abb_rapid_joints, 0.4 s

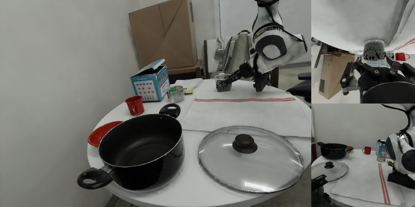R joints -6 65 -26 -99 139 119 -146, 673 -265 57, 87 17 -46, -19 98 0, 88. Camera 188 457 362, 79 -48 -39, -58 -78 -22
MoveAbsJ [-5.8,64.9,-26.4,-98.5,138.9,119.2,-145.9], vmax, fine, tool0;
g_MoveTo 88.4;

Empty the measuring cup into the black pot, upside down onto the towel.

g_MoveTo 48.6;
